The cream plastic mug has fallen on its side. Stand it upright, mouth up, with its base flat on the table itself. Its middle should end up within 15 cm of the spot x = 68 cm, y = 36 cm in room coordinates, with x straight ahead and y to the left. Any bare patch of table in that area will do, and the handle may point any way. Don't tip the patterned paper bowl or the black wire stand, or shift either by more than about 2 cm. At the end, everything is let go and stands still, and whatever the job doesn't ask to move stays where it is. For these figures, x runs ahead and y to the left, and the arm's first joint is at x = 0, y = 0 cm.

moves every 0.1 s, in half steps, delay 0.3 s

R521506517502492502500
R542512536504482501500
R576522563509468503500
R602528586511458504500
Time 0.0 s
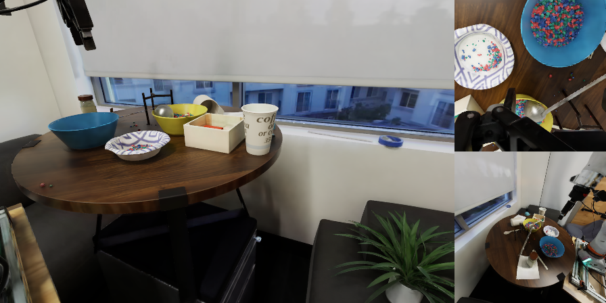C526 R421508395502598519434487574087e366443276

R617532602513452506500
R622534613513448506500
R621534619513446508500
R618534624513446508500
R618534626513446508500
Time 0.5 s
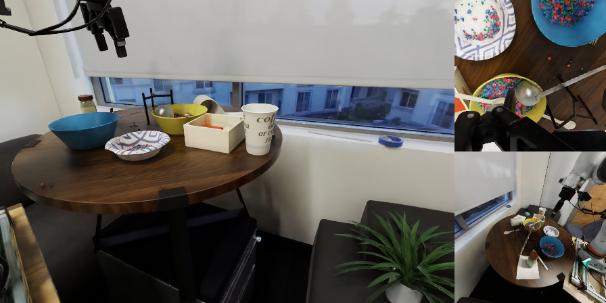C526 R435513404498597525421483558087e375437285

R621534627515446506500
R623536627515446504500
R623538627515446504500
R620542625515446504500
R618544624515444506500
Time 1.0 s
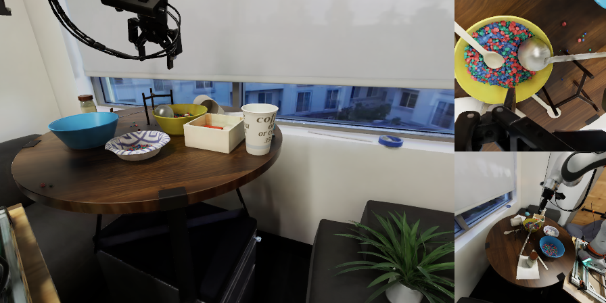C526 R455521422485594530407476529087e396433308

R618550622515444506500
R619554619515444508500
R605560607513450506500
R592562597513454506500
R562554577513462506500
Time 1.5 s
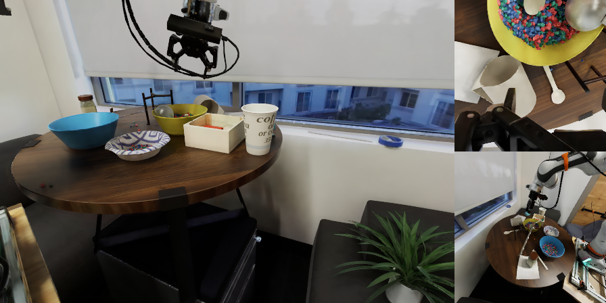C526 R475530441474591532404474496087e415441332

R540544561511468506500
R524520541509478505500
R514500526509486503500
R511484517507492503500
R506478511507494503500
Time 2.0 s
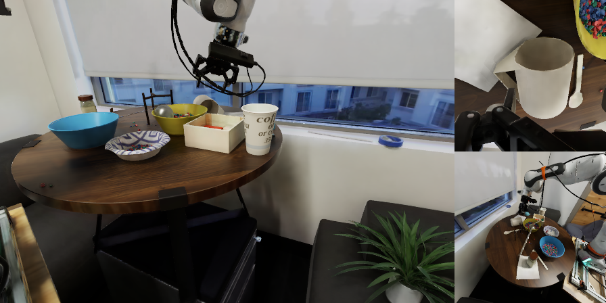C526 R487544454465589529408472473087e430457349

R505478507505494503500
R505482505505496503500
R505488505
R505496503
hold
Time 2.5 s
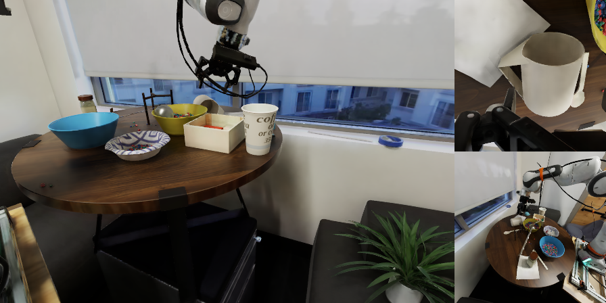C526 R488544456463588529409472469087e432460351

R498504502
hold
hold
hold
hold
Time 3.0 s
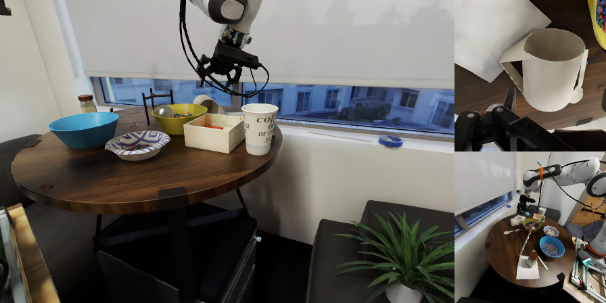C526 R489543456462588530410472468087e434461351

hold
R492522499
R484546500500498498500
R475566510
R474576518
R478562517
R480552515
R484542513
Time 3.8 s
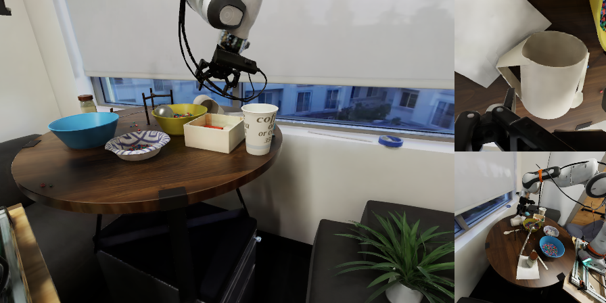C526 R487548457461587529410471467087e434462352

R485538510
R489530506
R488528504
R488526502
R488526502
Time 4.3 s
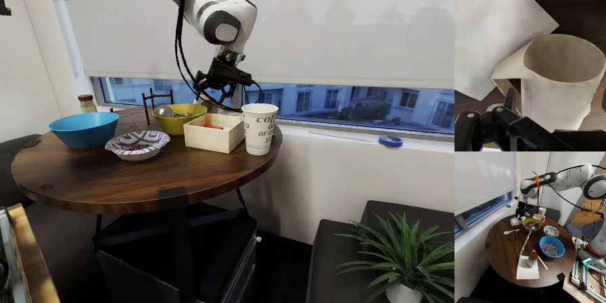C526 R484556460460587528410470467087e434464354

R486526500
R490522500
R490522502
R490522502
R492518501
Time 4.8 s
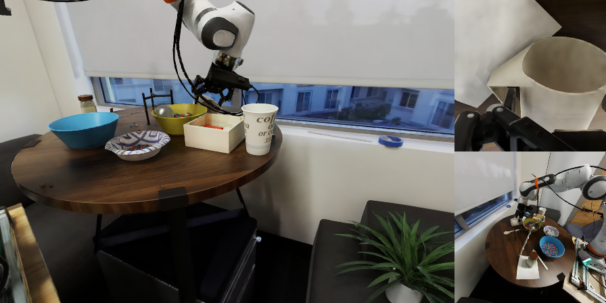C526 R482560461460587529410470467087e434465355

R494516501
R496512501
R496510499
R496510499
R496508499
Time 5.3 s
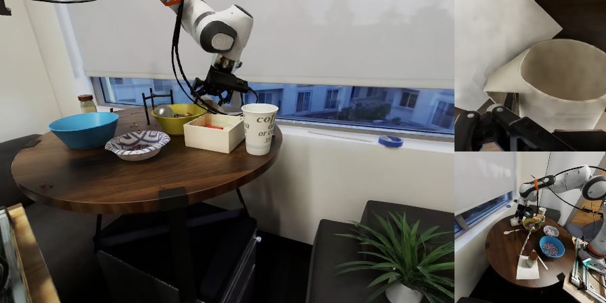C526 R481561461460587529410470467087e434465355

R495508497
R495502497
R497498494
R499494494
R499492494
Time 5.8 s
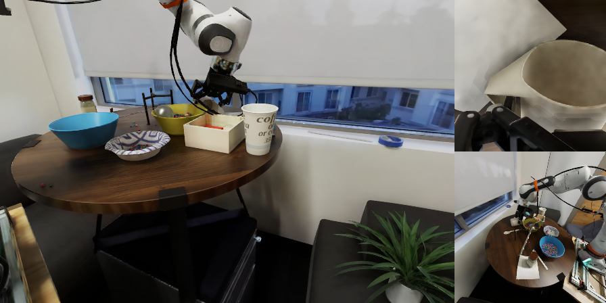C526 R481563462462588529410472467087e434465355

R499492494
R499494496
hold
hold
hold
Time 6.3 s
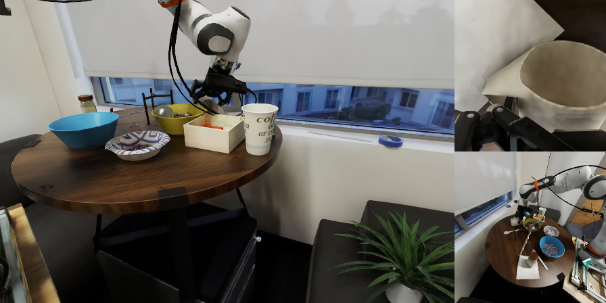C526 R481563461462588530410472467087e433464355

hold
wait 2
R502502502498500500460
R502502502498500500460
R500502502498500500460
R500502502500500502460
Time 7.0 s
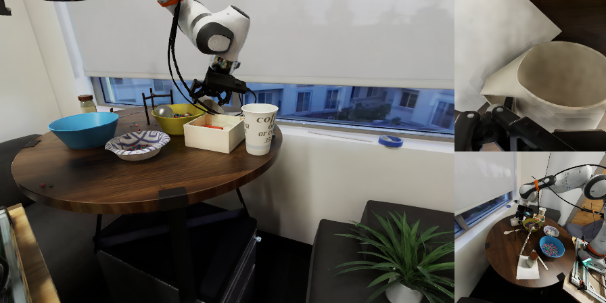C526 R480562461462588529410472467085e433464355

R500502502500500502460
R500502502500500502460
hold
hold
hold
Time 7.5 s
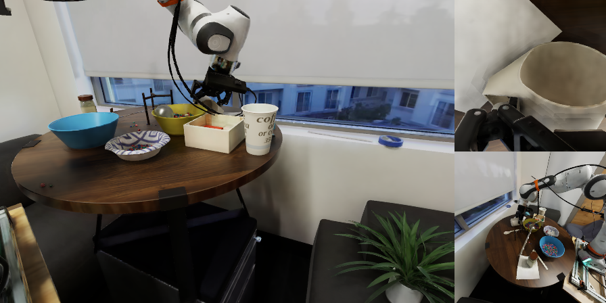C526 R480562461462588529410472467080e433463355

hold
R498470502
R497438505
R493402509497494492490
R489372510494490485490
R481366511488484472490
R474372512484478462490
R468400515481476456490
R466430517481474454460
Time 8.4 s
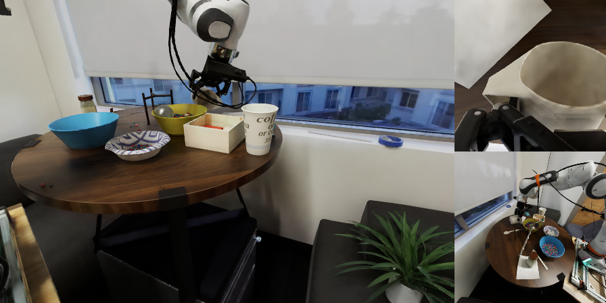C526 R479552463463589527411475463080e431462354

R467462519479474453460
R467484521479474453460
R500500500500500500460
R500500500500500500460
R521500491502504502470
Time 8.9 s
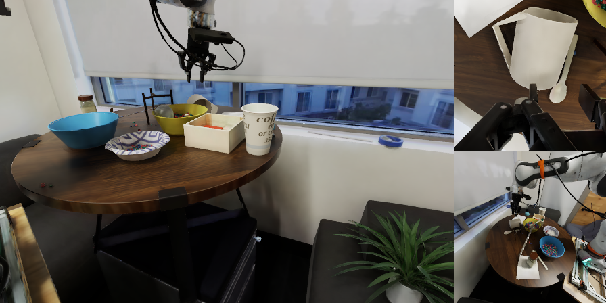C526 R472536467484598513415493447043e422457355

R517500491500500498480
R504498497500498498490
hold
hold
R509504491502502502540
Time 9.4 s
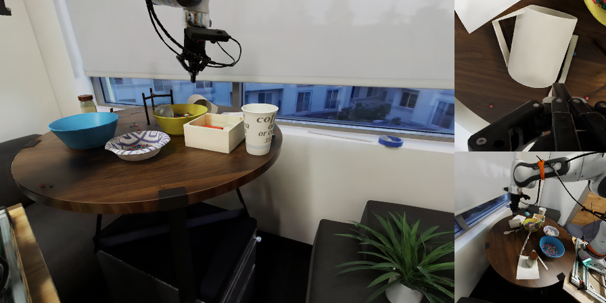C526 R471536468485598512416494446000e421457356

R518510485503508508540
R525518476506512511540
R530524473508516515540
R530526473511518517540
R529526475511518517540
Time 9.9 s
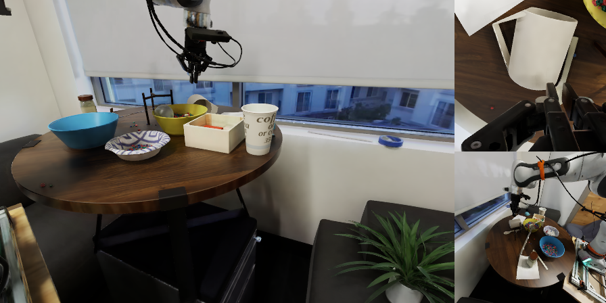C526 R472537467484598512415493448017e422457356

R525528478513518516540
R521528481513518516537
R518532483513518516528
R514534486513518516518
R507530493510516513509
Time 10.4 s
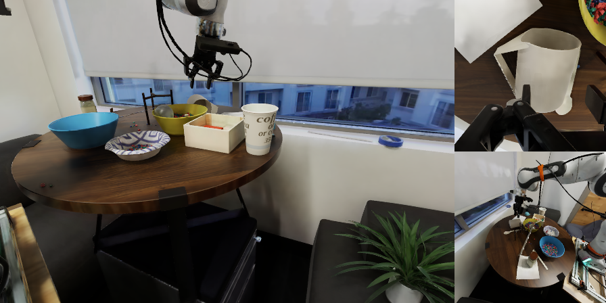C526 R478542462476595518411485457064e425457353

R502526500509514509500
R496532513507508505500
R489540522507506503500
R487548524506504501500
R487552524504504499500
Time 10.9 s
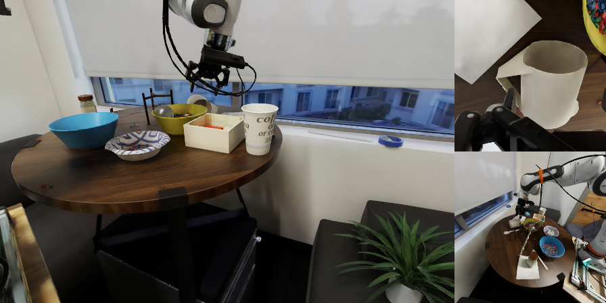C526 R480548459469592524409479464087e428458352

R493540517
R492534515
R494528513
R494526513
R496520511
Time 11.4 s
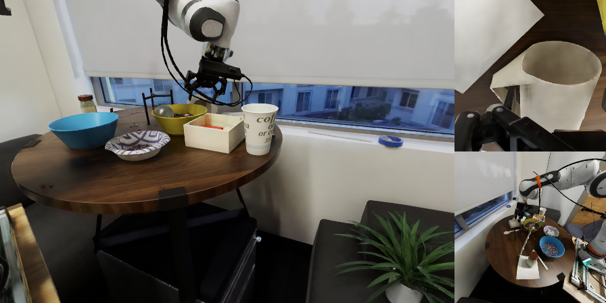C526 R477556462468591524409477465087e429460354

R495518509
R493518509
R493518507
R493516507
R495516507
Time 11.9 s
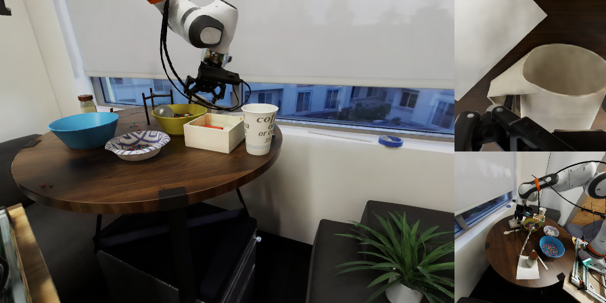C526 R476560463468591524409477465087e430461355

R495514509
R497510509
R499508508
R499506506
R499504506
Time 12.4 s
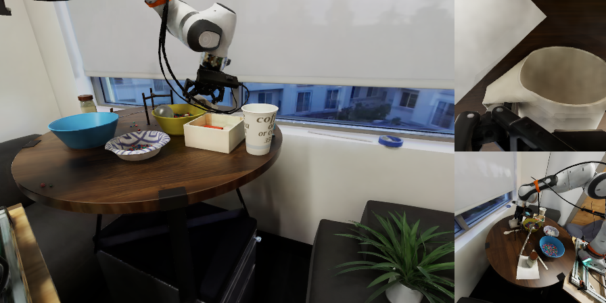C526 R475562463468591524409477465087e429462355

R499504506
R501502506
R499502504
hold
hold
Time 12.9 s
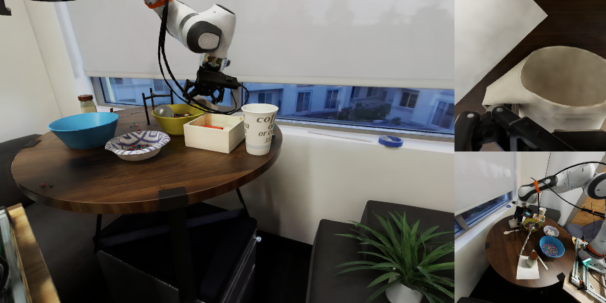C526 R475563463468591525409478466087e429462355

R500496498
R499496496
R499496496
R499496496
R499496496
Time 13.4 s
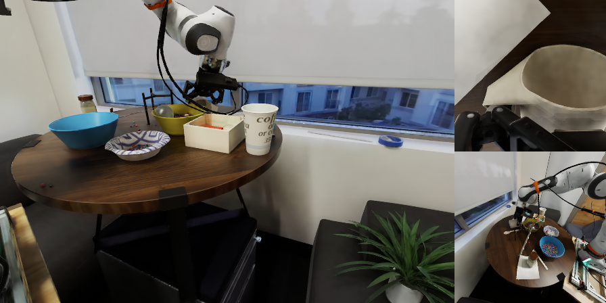C526 R475564464469591526408479466087e429462356

R499496496
R499496496
hold
hold
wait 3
R502502502
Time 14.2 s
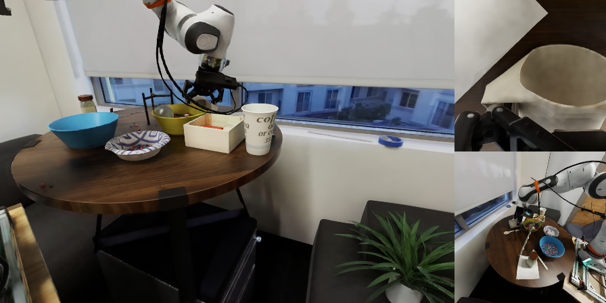C526 R475563464469591526408479466087e429461355

R500504502
R500504502500500500460
R500504502500500500460
R502502502500500500460
R502502502500500500460
R500502502500500500460
R502502502500500500460
hold
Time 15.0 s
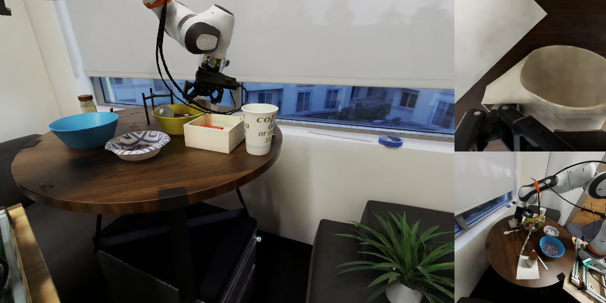C526 R474563464469591526408479466080e429461355

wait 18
R500468502
R500436500
R492398503497494492490
R484368502492488487490
R472358500484480476490
R462362504477478467490
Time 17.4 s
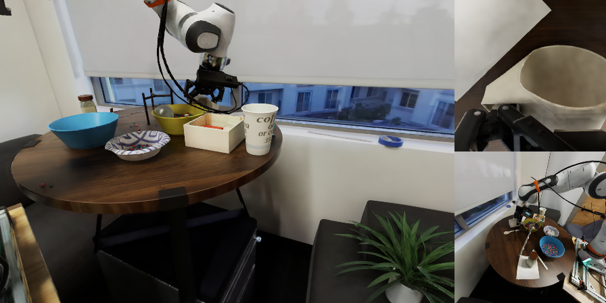C526 R476561465470591527408480465080e429461355

R453390507474476461490
R453418511473476458490
R455452513473476458490
R458472515473476458490
R460482518473476458490
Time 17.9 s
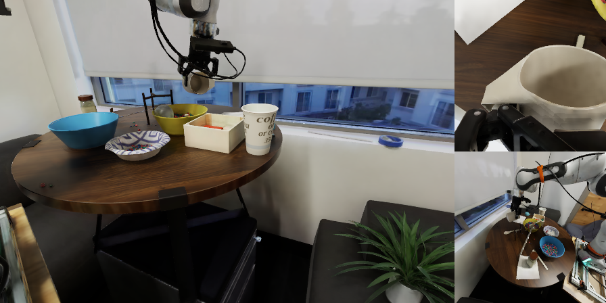C526 R472541468482597517413492452080e423458355

R461486522475476455490
R462486528475476455490
R460484530477476455490
R458482533477478455490
R459480535479478453490
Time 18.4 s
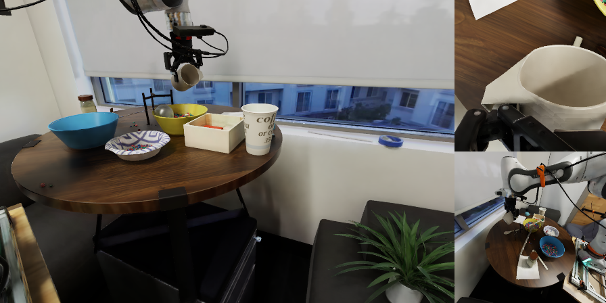C526 R463538472507600501425506435080e415459360

R459478537479478453490
R459476539479478453490
R459474539481478452490
R461474538481476452490
R463474538481476452490
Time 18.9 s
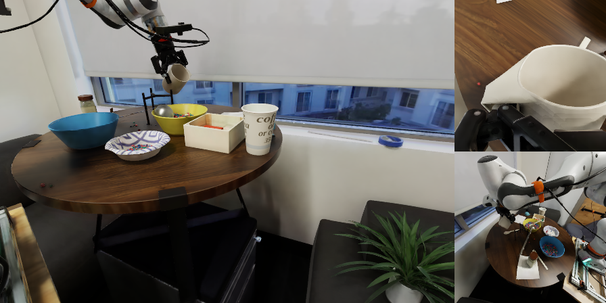C526 R454539479533594492443513419080e406464367

R463472536480474450490
R465470536480472450490
R467468535479472453490
R469468533479472453490
R472470531481472452490
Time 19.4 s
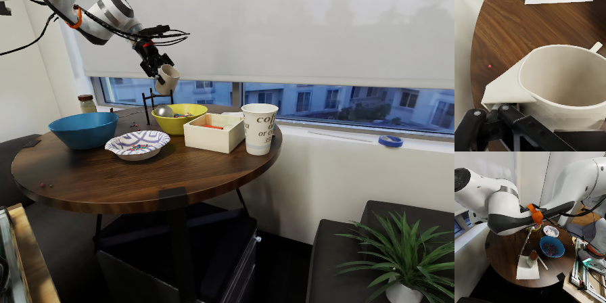C526 R445539486559580489463515408080e396472374

R476478528481472452490
R477486524481472452490
R481498519480470450490
R484508517480470450490
R487518510483472458490
